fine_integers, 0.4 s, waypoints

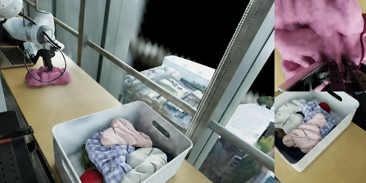R 519 597 35, 6 9 -99, 3 100 9, 10. Camera 293 -411 554, 61 63 -48, 78 -58 22
51881,59744,3528,537,30768,1408,963

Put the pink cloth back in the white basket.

52215,54269,16778,385,30860,1214,0
